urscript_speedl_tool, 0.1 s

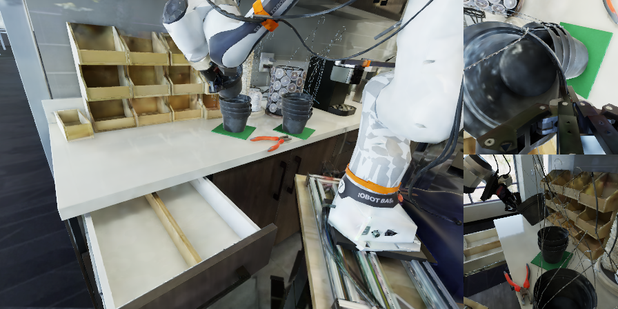R -21 166 836, 33 61 72, 0 77 -64, 2. Camera 396, 4 47 88, 100 -9 0

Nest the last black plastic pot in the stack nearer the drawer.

speedl(in_tool([0.021, 0.001, 0.093, 0.00, -0.01, -0.23]), a=5)
rq_move(255)
